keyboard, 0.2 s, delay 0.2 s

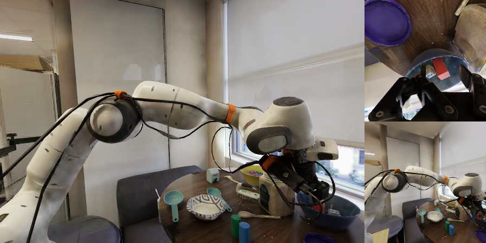R 403 291 560, 38 88 28, -25 -20 95, 58. Camera 407, 0 8 100, 100 2 0

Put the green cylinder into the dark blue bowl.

> a29 f1 s4 k1 e8 j2 x1
